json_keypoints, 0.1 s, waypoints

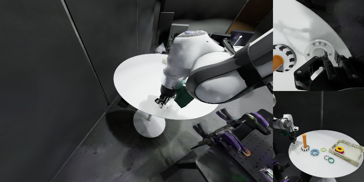R 454 261 43, -1 -1 -100, -18 98 -1, 24. Camera 278 509 437, 63 -29 -72, -42 -91 1
{"arm": {"points": [455.3, 262.3, 163.4, 458.1, 239.2, 43.6, 450.2, 282.4, 43.2]}}

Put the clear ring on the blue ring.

{"arm": {"points": [413.5, 223.4, 188.5, 415.9, 212.9, 68.5, 411.0, 232.5, 68.4]}}
